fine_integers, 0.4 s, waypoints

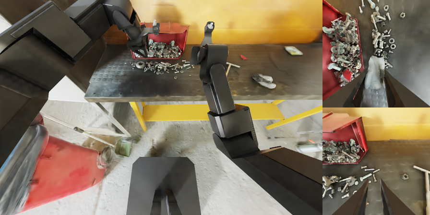R 666 -146 74, 81 -3 -58, -4 -100 -1, 26. L 689 98 80, 15 -34 -93, -97 12 -20, 38. Base. Camera 219 23 370, 50 0 -87, 1 -100 0
66577,-14589,7448,27847,-536,14300,2614,68945,9758,7997,19380,-22653,5488,3801,0,0,0

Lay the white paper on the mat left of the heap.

66579,-14590,7448,27896,-489,14468,2603,68345,12318,7737,22727,-20117,5604,3356,2,-4,-16
